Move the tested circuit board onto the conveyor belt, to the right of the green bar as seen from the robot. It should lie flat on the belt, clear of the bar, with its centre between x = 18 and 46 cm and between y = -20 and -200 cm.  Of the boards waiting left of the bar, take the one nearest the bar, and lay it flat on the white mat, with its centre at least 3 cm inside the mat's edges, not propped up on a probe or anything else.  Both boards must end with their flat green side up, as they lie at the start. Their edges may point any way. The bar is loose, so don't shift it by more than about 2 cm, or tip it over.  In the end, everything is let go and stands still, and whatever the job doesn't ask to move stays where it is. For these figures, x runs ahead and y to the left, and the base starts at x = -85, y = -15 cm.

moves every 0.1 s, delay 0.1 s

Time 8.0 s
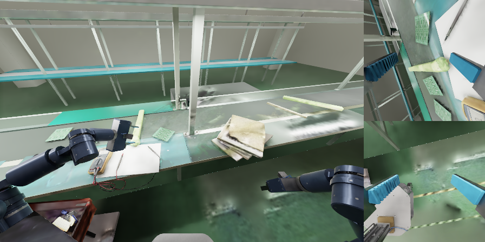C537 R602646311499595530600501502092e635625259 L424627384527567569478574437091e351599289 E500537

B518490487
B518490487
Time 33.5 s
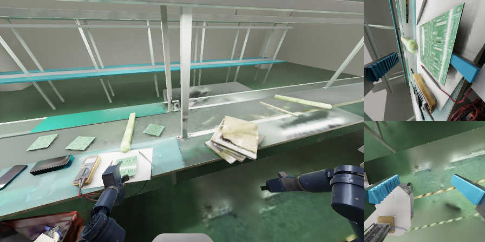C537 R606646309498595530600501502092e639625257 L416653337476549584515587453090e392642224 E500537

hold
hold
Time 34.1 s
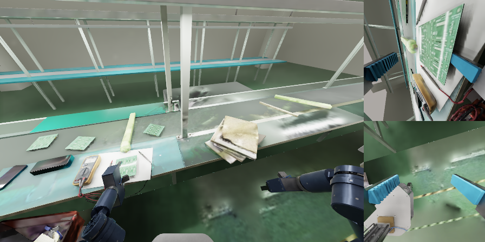C537 R606646309498595530600501502092e639625257 L416653336477550584515587453092e392642223 E500537

L503498489e512500484
L504493486e517500481
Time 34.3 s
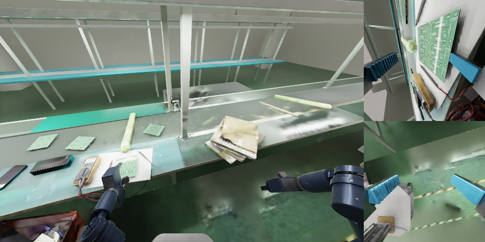C537 R606646309498595530600501502092e639625257 L417653335477549584515587453092e392642222 E500537

L505489483
L505484484
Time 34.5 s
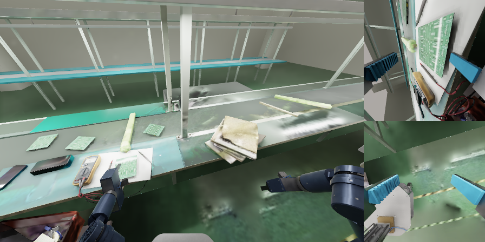C537 R606646309498595530600501502092e639625257 L418651331477549584515587453092e396642217 E500537

L504480486
L502484490e523498487
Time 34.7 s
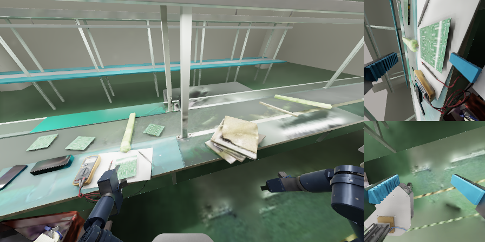C537 R606646309498595530600501502092e639625257 L419647328477549584514587453092e398642215 E500537

L501488494e524497485
L501494497
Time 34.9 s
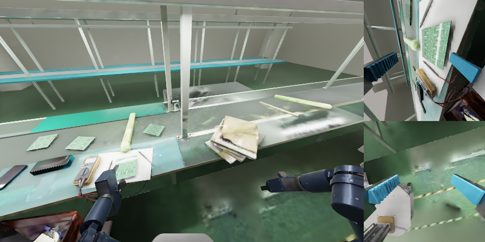C537 R606646309498595530600501502092e639625257 L419644326477549584514587453092e402641212 E500537

hold
hold
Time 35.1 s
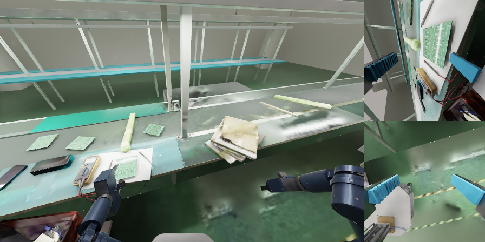C537 R606646309498595530600501502092e639625257 L419643325476550584515587453092e405641211 E500537

hold
hold
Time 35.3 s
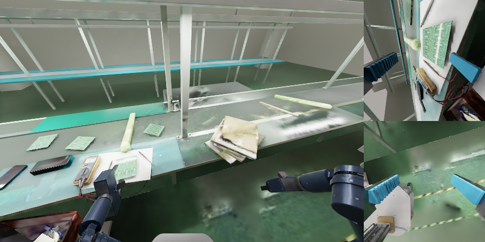C537 R606646309498595530600501502092e639625257 L419643325476550584515587453092e405641211 E500537

hold
hold
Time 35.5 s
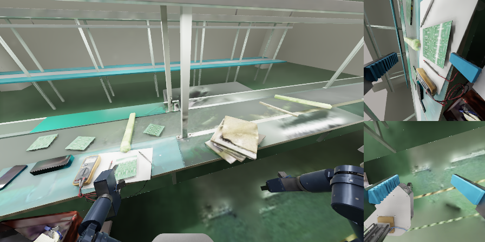C537 R606646309498595530600501502092e639625257 L419643325476550584515587453092e405641211 E500537

hold
hold
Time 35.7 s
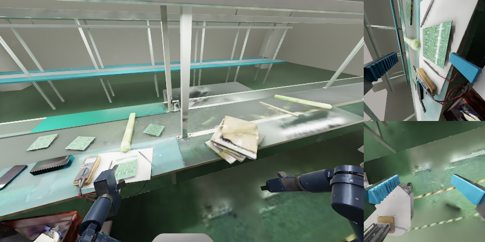C537 R606646309498595530600501502092e639625257 L419643325476550584515587453092e405641211 E500537

hold
hold
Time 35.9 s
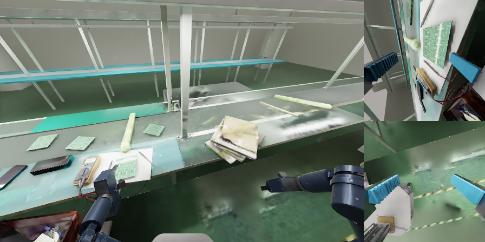C537 R606646309498595530600501502092e639625257 L419643325476550584515587453092e405641211 E500537

hold
hold
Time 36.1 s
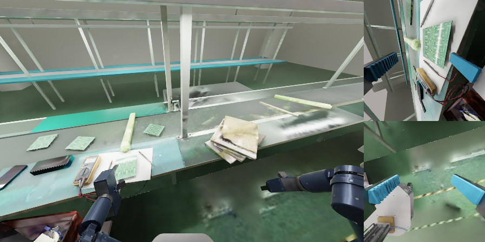C537 R606646309498595530600501502092e639625257 L419643325476550584515587453092e405641211 E500537

hold
hold
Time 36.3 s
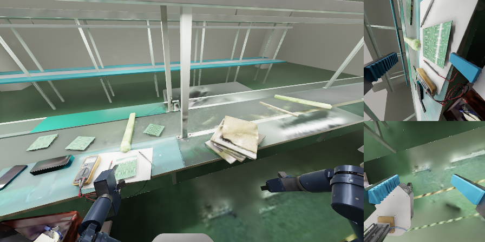C537 R606646309498595530600501502092e639625257 L419643325476550584515587453092e405641211 E500537

done
